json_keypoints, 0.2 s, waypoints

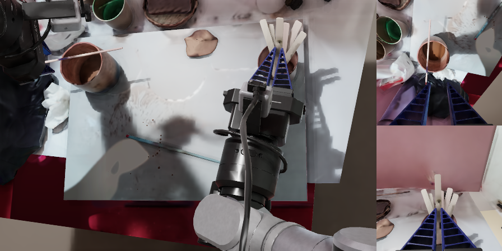R 390 -147 91, 98 -18 -12, -18 -98 -1, 9. L 370 217 162, 1 0 -100, -96 -26 0, 32. Camera 136 -204 859, 17 25 -95, 4 -97 -25
{"right": {"points": [272.9, -126.0, 105.9, 392.7, -132.6, 91.3, 387.5, -161.6, 91.0]}, "left": {"points": [369.5, 217.2, 281.7, 345.2, 210.3, 161.6, 394.9, 223.9, 161.8]}}

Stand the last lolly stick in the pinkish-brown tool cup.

{"right": {"points": [271.7, -127.1, 104.2, 392.6, -126.9, 89.8, 385.6, -167.5, 89.8]}, "left": {"points": [350.0, 190.6, 270.9, 331.6, 185.8, 150.8, 369.7, 195.1, 150.9]}}
